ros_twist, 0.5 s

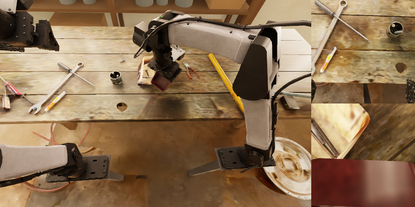R 338 -26 118, 27 -19 -94, -69 -72 -6, 79. L 273 346 312, 46 -2 -89, -2 -100 1, 94. Camera -70 56 560, 51 -6 -86, -7 -100 3

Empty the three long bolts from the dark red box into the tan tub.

right_twist: {linear: {x: -0.017, y: 0.021, z: -0.039}, angular: {x: 0.51, y: 0.32, z: -0.37}}
right_gripper: {position: 0.038}
left_twist: {linear: {x: 0.000, y: 0.000, z: 0.000}, angular: {x: 0.00, y: 0.00, z: 0.00}}
left_gripper: {position: 0.094}
